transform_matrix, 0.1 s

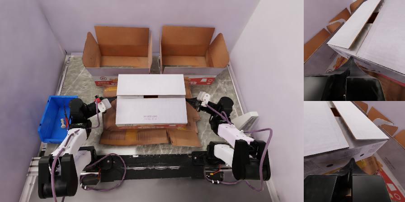R 264 -180 170, 50 87 -2, 80 -45 39, 0. L 269 177 196, 53 -85 0, -75 -47 -47, 0. Camera -191 45 943, 50 -6 -86, -5 -100 4
right matrix: -0.325 0.804 0.498 0.264 0.211 -0.452 0.867 -0.180 0.922 0.387 -0.023 0.170; gripper: 0.000
left matrix: -0.399 -0.748 0.530 0.269 -0.246 -0.469 -0.848 0.177 0.883 -0.469 0.003 0.196; gripper: 0.000

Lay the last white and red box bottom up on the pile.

right matrix: -0.428 0.786 0.447 0.261 0.208 -0.396 0.895 -0.174 0.880 0.476 0.006 0.153
left matrix: -0.460 -0.739 0.493 0.267 -0.253 -0.423 -0.870 0.173 0.851 -0.525 0.008 0.169
